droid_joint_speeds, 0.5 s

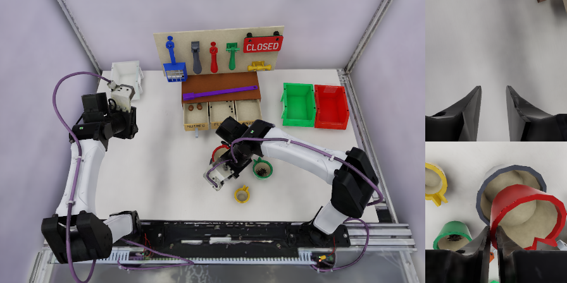R joints 51 94 76 -57 -13 -82, 208 -29 122, -4 32 -94, 70 68 20, 8. L joints 7 67 61 -41 15 16, 312 308 201, 68 -18 -71, -25 -97 0, 28. Camera -166 14 957, 49 3 -87, 1 -100 -3

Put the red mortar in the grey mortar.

[0.01, 0.02, -0.13, 0.15, 0.00, 0.01, 1.00, 0.00, 0.00, 0.00, 0.00, 0.00, 0.00, 0.67]
